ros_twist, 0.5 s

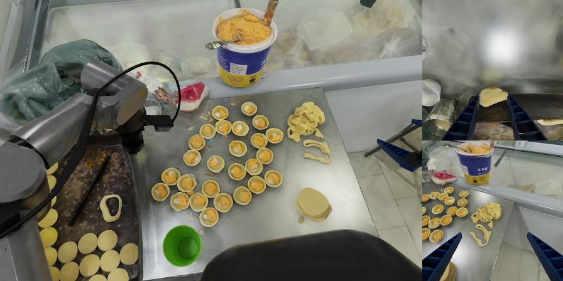R 337 -425 236, 75 27 -60, 35 -94 1, 101. L 477 216 44, -2 12 -99, -98 -18 0, 41. Camera 143 28 755, 41 -6 -91, -14 -99 0

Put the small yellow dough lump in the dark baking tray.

right_twist: {linear: {x: 0.000, y: 0.000, z: 0.000}, angular: {x: 0.00, y: 0.00, z: 0.00}}
right_gripper: {position: 0.097}
left_twist: {linear: {x: 0.000, y: 0.000, z: 0.010}, angular: {x: 0.00, y: 0.00, z: 0.00}}
left_gripper: {position: 0.038}
